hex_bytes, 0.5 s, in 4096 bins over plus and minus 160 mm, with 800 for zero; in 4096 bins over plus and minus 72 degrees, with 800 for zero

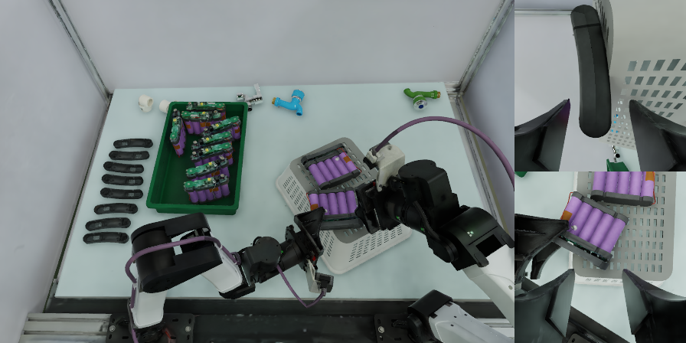R 191 727 377, -40 62 67, 86 0 51, 50. L 98 849 400, 87 11 49, -7 99 -10, 62. Camera 963, -5 84 54, 100 6 0

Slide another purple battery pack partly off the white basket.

8008008008008008006C274E80978E82298780445F
